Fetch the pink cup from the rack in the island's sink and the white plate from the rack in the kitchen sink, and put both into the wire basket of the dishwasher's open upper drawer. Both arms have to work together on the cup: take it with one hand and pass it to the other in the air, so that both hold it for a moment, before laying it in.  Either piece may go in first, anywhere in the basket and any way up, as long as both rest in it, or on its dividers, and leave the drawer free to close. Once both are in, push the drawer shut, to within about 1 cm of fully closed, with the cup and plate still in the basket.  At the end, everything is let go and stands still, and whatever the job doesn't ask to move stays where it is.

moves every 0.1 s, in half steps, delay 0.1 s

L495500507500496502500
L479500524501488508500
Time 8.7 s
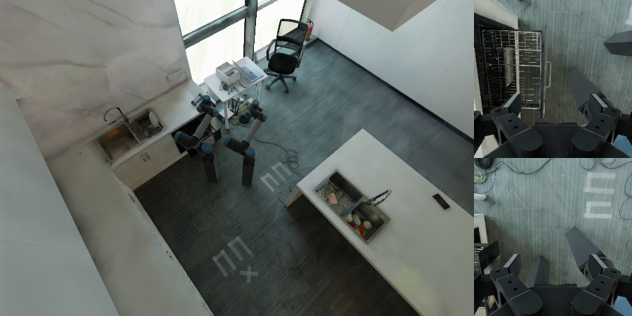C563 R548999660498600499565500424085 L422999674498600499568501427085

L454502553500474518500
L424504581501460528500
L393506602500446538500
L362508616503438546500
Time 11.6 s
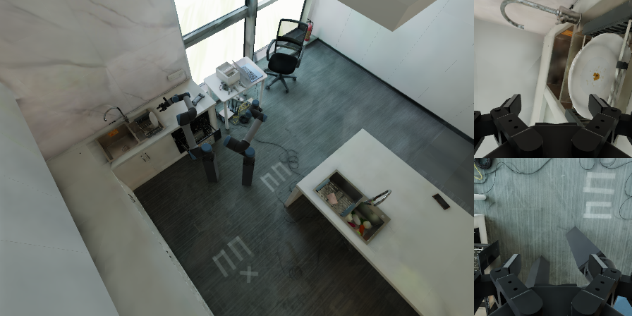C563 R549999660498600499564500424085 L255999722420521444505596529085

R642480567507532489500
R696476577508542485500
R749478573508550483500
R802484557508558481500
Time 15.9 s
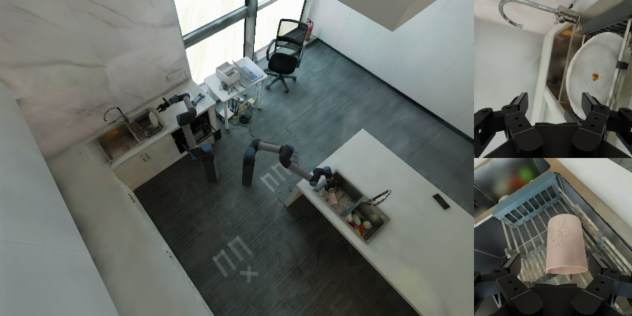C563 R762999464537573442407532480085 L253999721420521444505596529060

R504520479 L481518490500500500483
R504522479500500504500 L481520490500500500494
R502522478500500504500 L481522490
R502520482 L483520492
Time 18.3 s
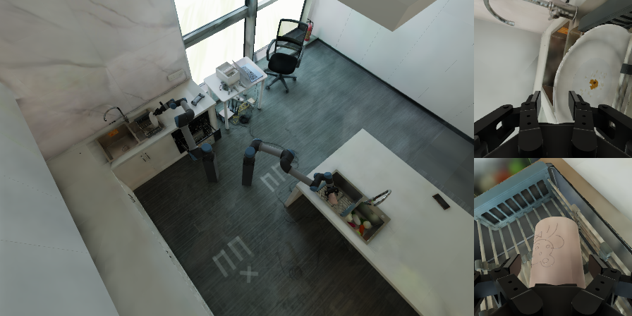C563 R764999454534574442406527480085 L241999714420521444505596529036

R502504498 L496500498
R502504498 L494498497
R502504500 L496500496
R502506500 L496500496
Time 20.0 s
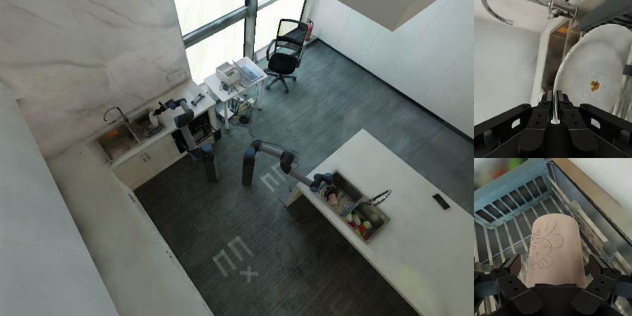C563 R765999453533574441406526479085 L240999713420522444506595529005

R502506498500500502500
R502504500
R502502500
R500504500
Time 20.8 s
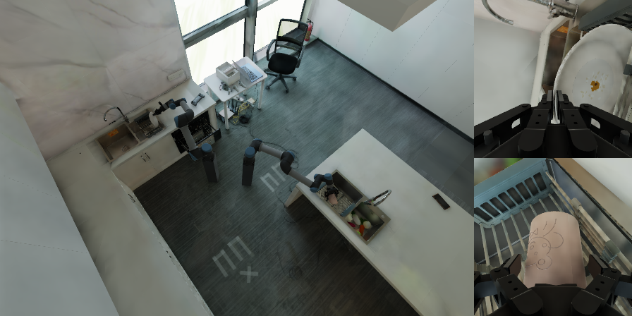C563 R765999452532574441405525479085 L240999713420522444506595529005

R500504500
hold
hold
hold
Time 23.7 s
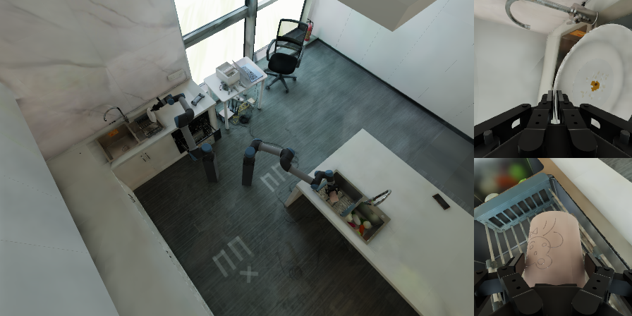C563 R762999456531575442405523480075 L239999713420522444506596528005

R497456508 L502464498
R497456508 L502464498
R497456508 L500464500
R497458508 L500464498
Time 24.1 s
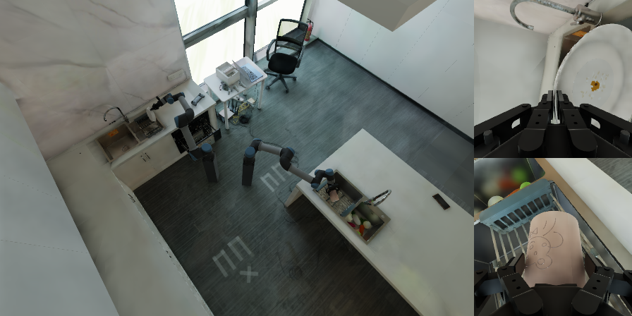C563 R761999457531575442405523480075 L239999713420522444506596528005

R497458510 L500464498
R497456510 L502464498
R497466508 L502472498
R498476504 L502480498
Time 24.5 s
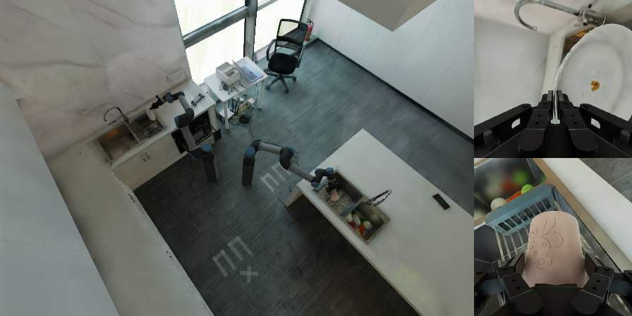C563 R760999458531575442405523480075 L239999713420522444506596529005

R500486502 L502488498
R502484502 L502488498
R502484502 L502488498
R502484502 L502488498
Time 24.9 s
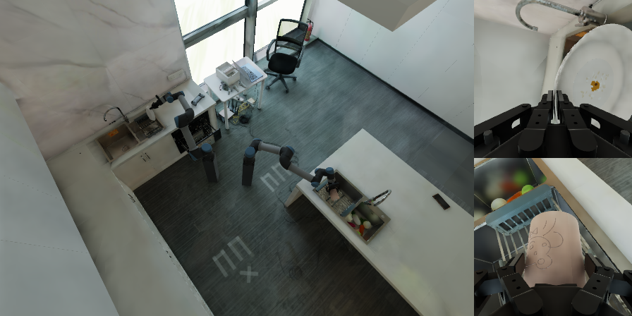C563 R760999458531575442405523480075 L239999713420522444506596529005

R502488502 L500492500
R500492500
R500494500
hold
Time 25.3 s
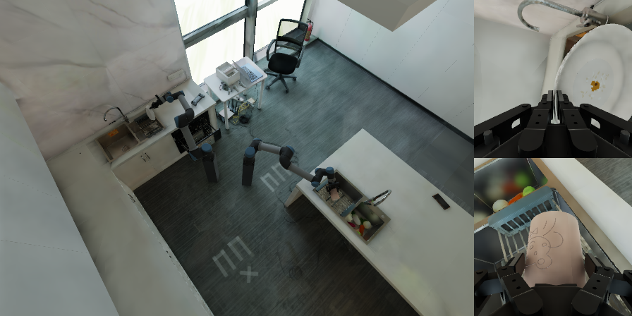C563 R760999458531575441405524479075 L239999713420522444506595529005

hold
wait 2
L508500501502500500495
L531500505508500497495
L568498511517500494495
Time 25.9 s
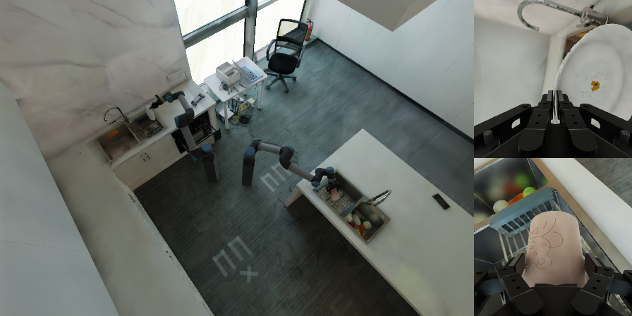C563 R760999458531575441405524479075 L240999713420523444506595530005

L604498517527500489495
L641502517535500486495
L670508514540500482495
L698514506546500477495
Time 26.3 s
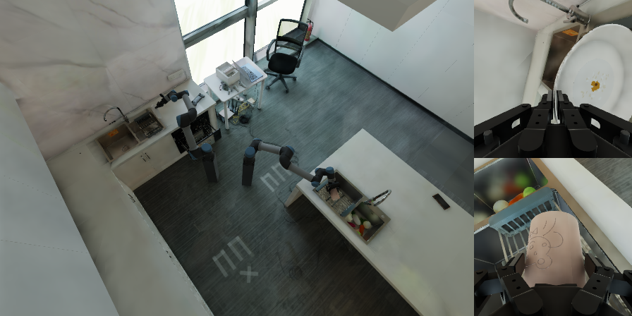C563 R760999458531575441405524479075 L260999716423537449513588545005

L719522498547500471495
L738532486549498467495
L752542470550498460495
L759550456550498456495
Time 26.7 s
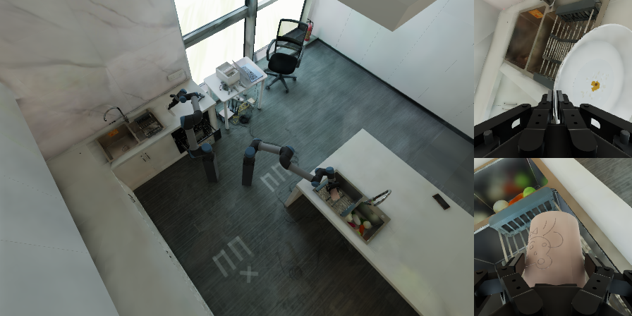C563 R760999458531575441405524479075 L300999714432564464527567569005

L759558439545500453495
L751564426539500451495
L742570413535500448495
L727572405531502448495
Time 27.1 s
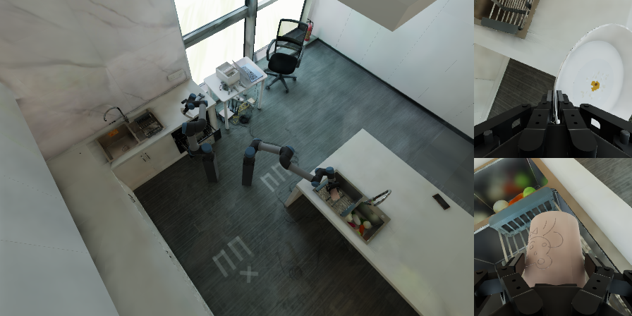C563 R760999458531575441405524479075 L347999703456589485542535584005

L708570401525502449495
L684568399519504452495
L656564402513504454495
L631556411510504461495
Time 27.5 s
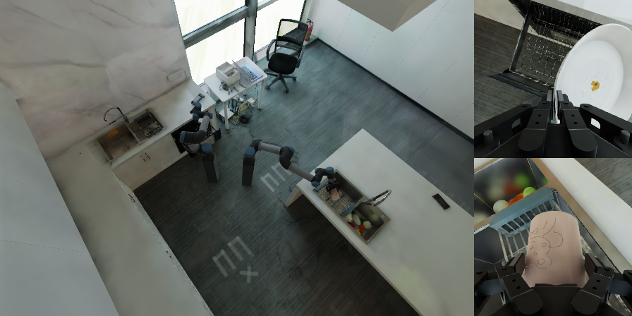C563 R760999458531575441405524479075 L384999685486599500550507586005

L602546424504502467495
L576536443503502475495
L544522465500502484495
L521510486501502494495
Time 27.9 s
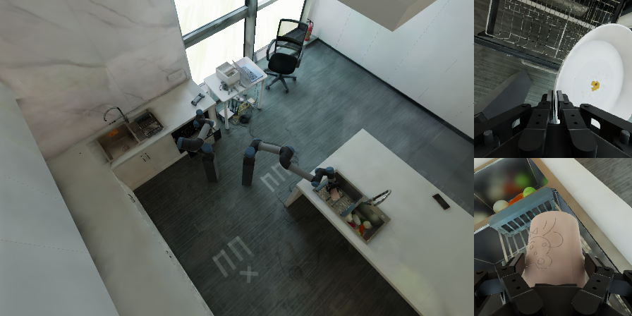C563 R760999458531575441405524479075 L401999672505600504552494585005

L506504495
L502502498
hold
hold
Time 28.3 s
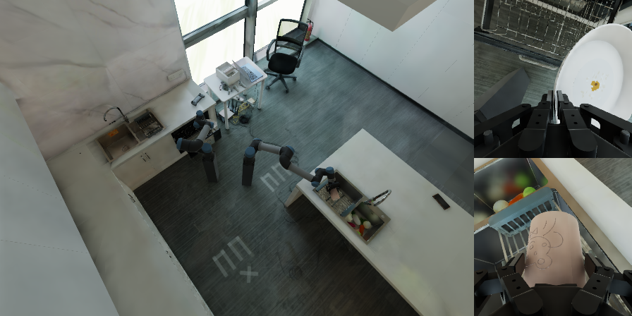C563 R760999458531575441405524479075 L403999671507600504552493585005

hold
L502506504
L502514516498498496495
L500530532499498494495
L495546547499498490495
L490562559501500490495
L483576566501498488495
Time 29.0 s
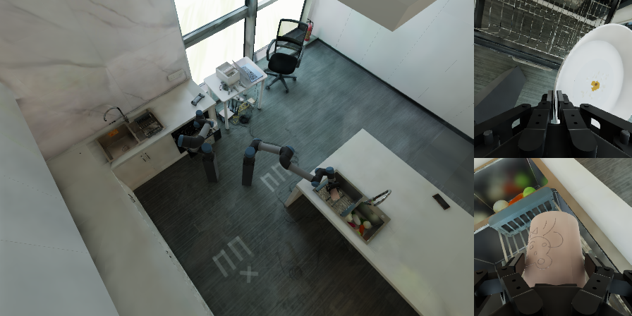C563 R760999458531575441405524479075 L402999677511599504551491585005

L476590571502498486495
L465606568504496483495
L456618561506498483495
L449626552506498485495
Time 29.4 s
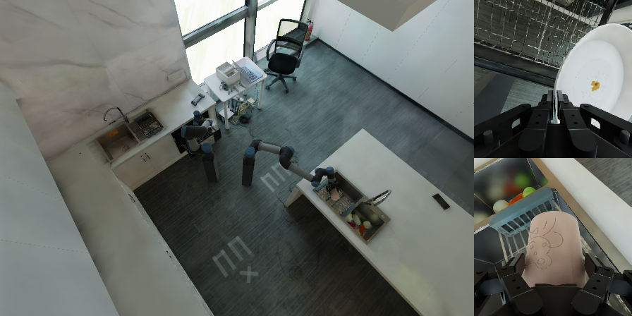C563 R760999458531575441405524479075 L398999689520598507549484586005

L446632538508498485495
L444634524508496485495
L445630508510496485495
L447622496509496487495
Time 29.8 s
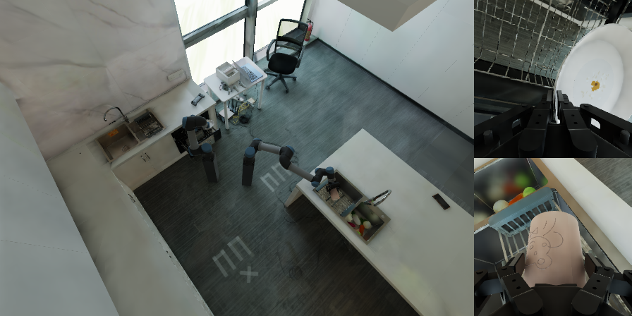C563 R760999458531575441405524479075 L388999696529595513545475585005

L452612487511498489495
L462598480509498491495
L470580479509498491495
L478558480505498493495
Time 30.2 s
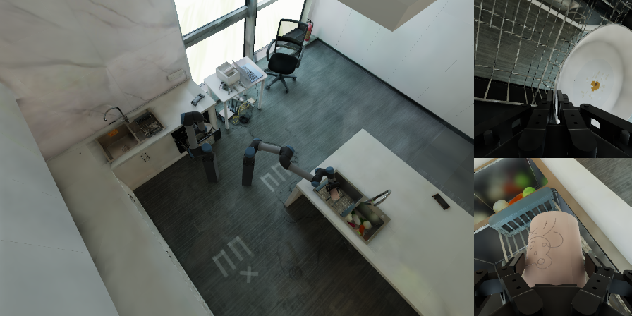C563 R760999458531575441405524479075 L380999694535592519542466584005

L486536485
L495516492
L498506498
hold
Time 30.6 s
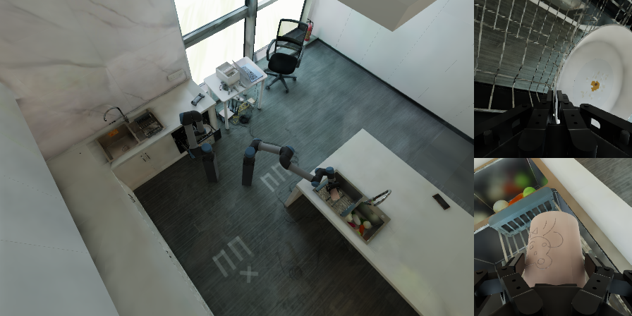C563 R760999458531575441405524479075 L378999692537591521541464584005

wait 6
L498510502507500505495
L496518504511500509495
L494524505513500511495
L496516504509500507495
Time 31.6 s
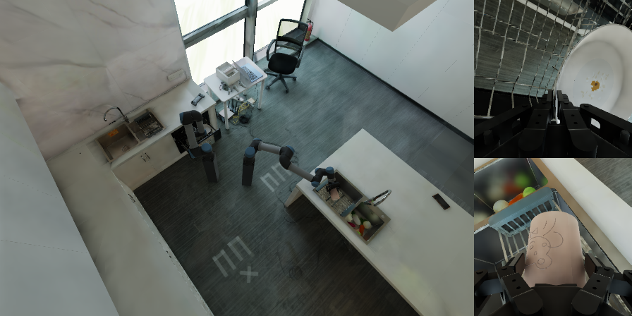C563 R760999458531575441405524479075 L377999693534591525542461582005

L498514502507500507495
L498514502507500507495
L498518502509500507495
L498516504509500507495
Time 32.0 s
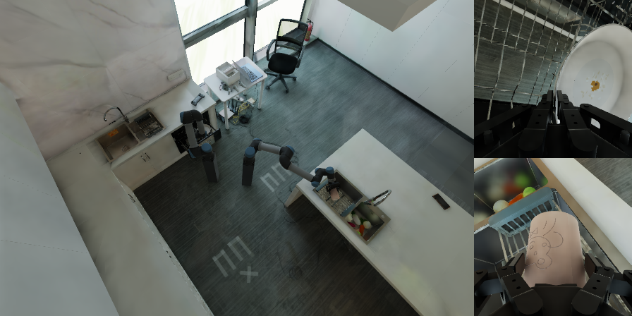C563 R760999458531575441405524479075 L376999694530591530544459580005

L500514502507500507495
L500512502505500506495
L500512500
L500510500502500502495
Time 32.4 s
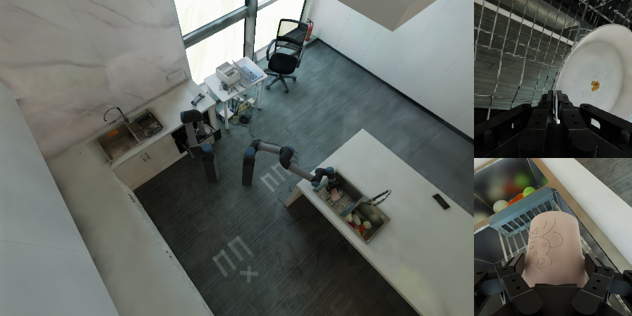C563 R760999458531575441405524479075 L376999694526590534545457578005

L500510500
L500508502502500502495
L500508502502500502495
L500506502
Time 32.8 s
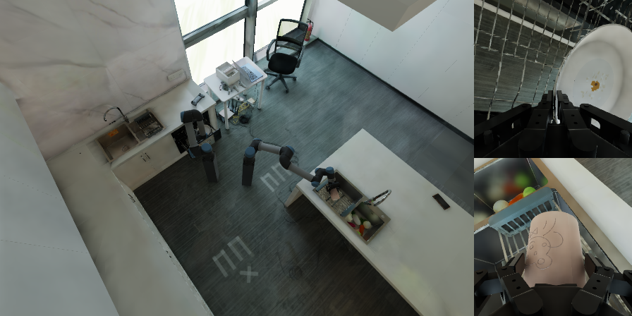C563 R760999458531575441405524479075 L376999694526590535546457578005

L500506500502500502495
L500506500
L500506502502500502495
L500506502
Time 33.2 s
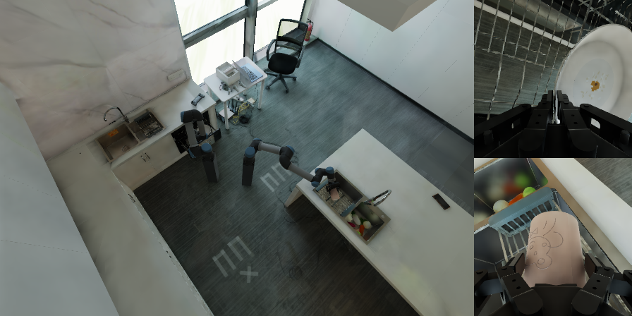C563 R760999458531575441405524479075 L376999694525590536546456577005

L500506502502500504495
L500506500
L500504500
L500504500
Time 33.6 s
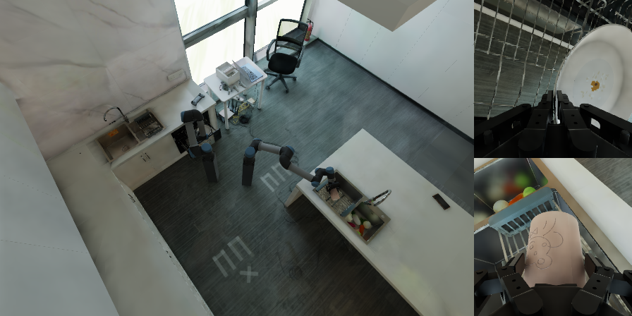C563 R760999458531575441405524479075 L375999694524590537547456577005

L500504502502500502495
L500506502
L500504502
hold
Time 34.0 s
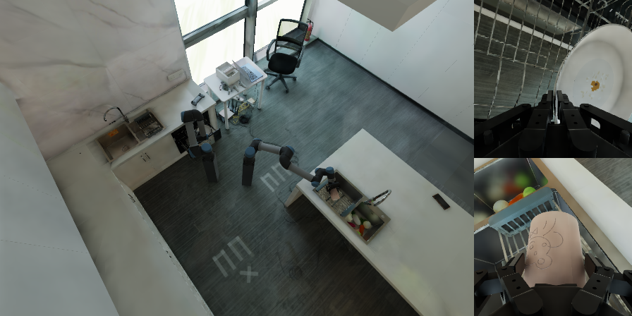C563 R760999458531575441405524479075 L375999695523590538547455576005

hold
hold
hold
L500500500500500500525
L500500500500500500525
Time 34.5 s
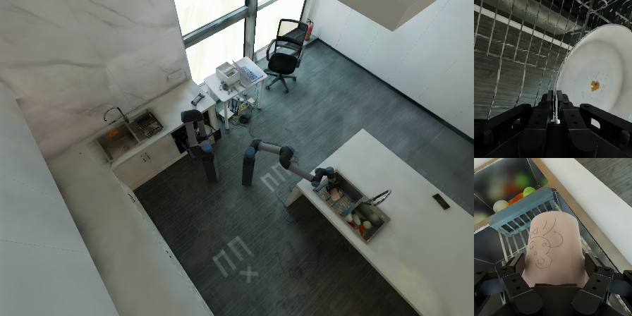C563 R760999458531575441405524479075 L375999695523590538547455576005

L500500498500500500525
L500500498500500500513
L497490494
L495482492
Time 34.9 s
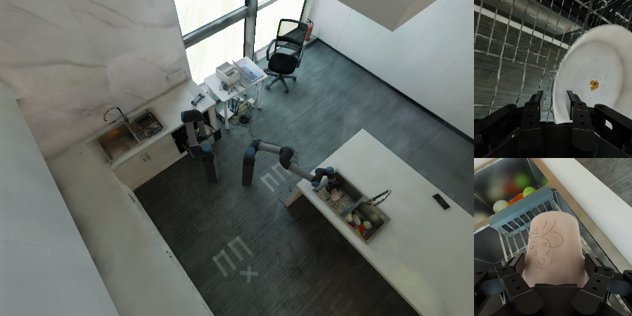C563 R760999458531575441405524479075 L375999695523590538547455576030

L493474489
L493472489
L494470487
L496470486
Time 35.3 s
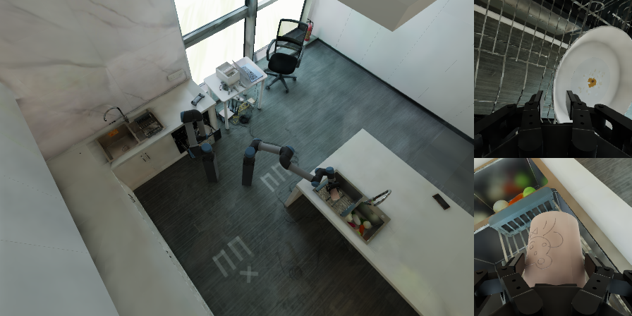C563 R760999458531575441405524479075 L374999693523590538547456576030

L498472486
L500472486
L504472483
L506470483
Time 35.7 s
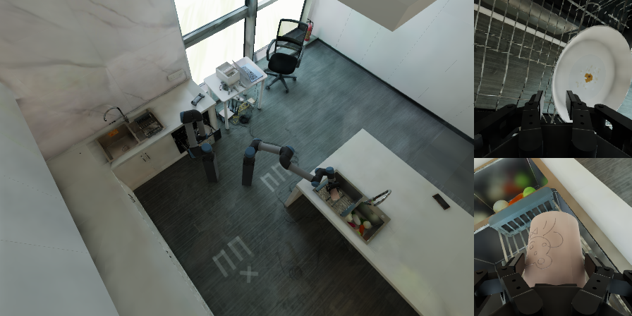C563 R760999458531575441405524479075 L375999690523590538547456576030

L503480490
L500490496
hold
hold
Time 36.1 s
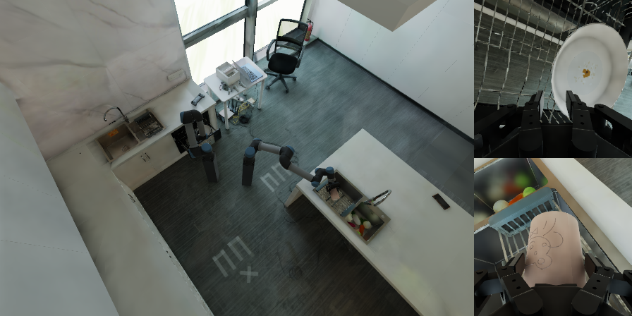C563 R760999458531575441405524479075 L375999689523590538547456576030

hold
L502496504
L509486513500502500500
L523474526498506500500
L534458538498510500500
L547442547498512500500
L560428552498514500500
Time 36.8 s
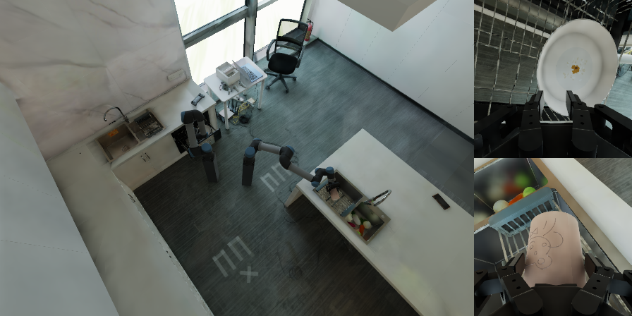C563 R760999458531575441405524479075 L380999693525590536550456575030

L574414552496516500500
L586402549496520500500
L593392540494520501500
L600384529494522501500
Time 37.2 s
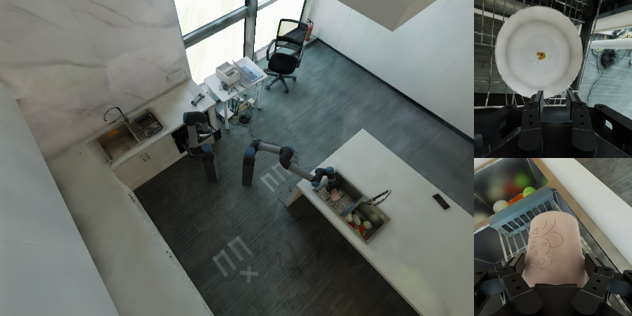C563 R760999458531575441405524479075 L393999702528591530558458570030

L604378515494522501500
L605372501496522500500
L601374483496520502500
L595376469496520502500
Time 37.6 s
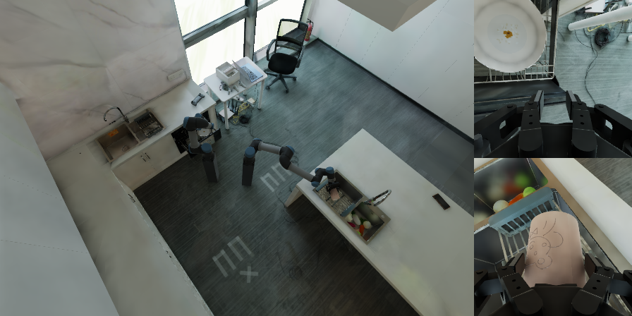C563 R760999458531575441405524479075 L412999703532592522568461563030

L586384458496520502500
L573392452496520502500
L561406447498516502500
L549420448498514502500
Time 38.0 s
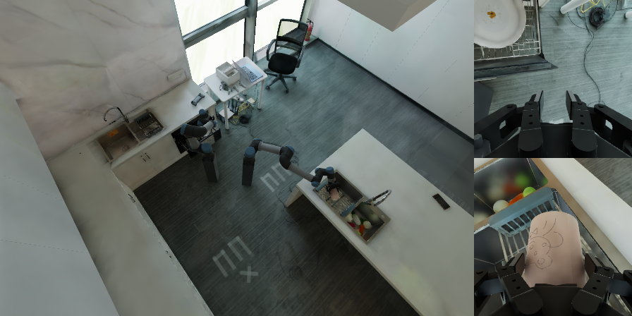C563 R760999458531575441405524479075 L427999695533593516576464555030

L537436454498512500500
L526450463498510500500
L515470476
L507484491
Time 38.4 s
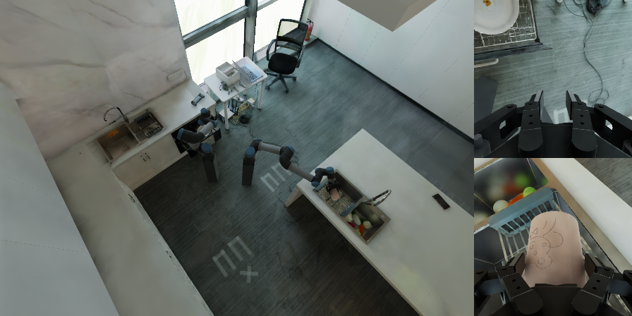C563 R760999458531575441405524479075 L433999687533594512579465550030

L502496500
hold
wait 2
R508498521502498498490
R533490581504492496490
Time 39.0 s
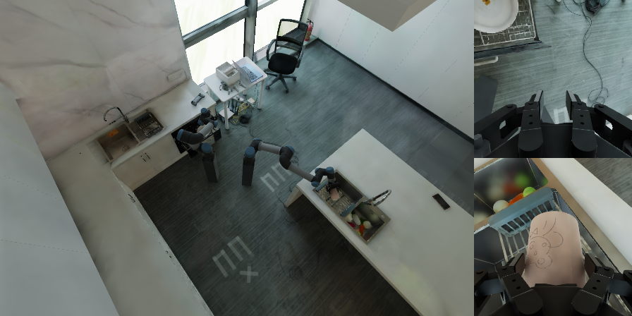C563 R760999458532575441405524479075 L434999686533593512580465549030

R561476672509486493490
R582462769513478491490
R556470701511484493490
R550466750513478491490
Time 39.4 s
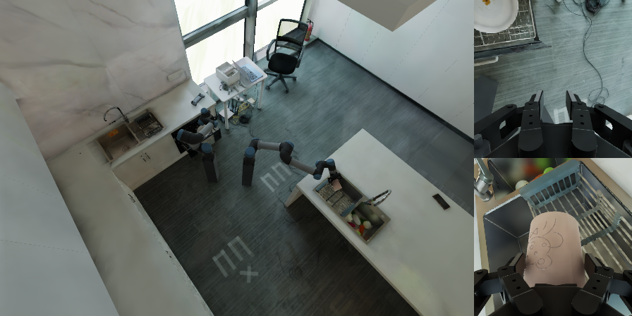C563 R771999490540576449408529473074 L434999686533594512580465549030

R538458830519472490490
R530462792517476490490
R501460822519474492490
R462456884525470493490
